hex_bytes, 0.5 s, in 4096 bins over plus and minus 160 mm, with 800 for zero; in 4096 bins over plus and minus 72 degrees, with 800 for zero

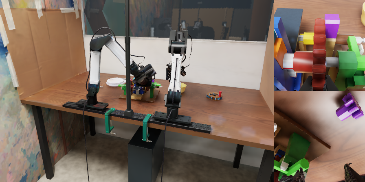R 220 421 1305, -34 94 -1, 41 14 -90, 36. L 68 450 1307, 27 46 85, 96 -3 -29, 11. Camera 575, 0 36 93, 100 0 0

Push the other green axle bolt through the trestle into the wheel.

89C8778487358216099AC8008008008037FB802FFF
